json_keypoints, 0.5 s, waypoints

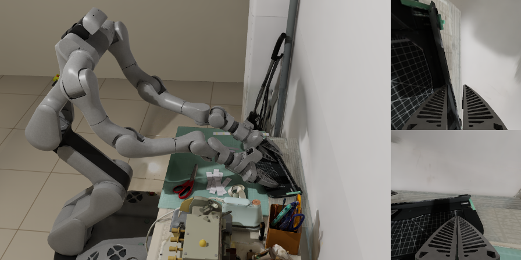R 760 -130 31, 81 10 -58, 13 -99 0, 0. L 776 35 59, 82 -1 -57, 57 -1 82, 34. Camera 571 -1553 1266, -9 82 -56, 99 10 0
{"right": {"points": [663.5, -142.5, 100.2, 759.1, -120.0, 30.6, 761.7, -139.9, 30.6]}, "left": {"points": [676.9, 36.5, 127.0, 791.0, 34.5, 81.1, 760.6, 35.1, 37.0]}}

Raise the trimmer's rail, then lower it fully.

{"right": {"points": [662.5, -143.4, 98.3, 758.2, -121.2, 28.7, 760.8, -141.0, 28.7]}, "left": {"points": [677.3, 37.1, 128.5, 791.8, 34.8, 83.3, 761.2, 35.3, 38.4]}}
